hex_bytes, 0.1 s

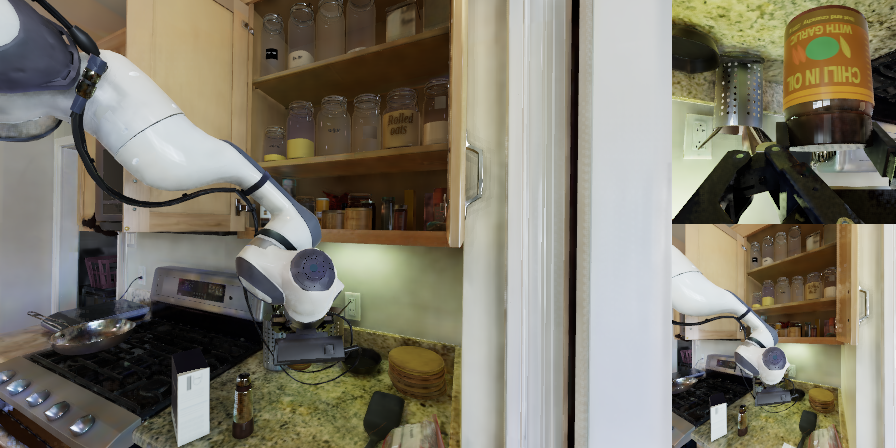R -85 269 680, -15 59 79, -98 -1 -18, 59. Camera 530, 0 0 100, 100 -1 0

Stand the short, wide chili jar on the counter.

89D8408457CB8047DBC94
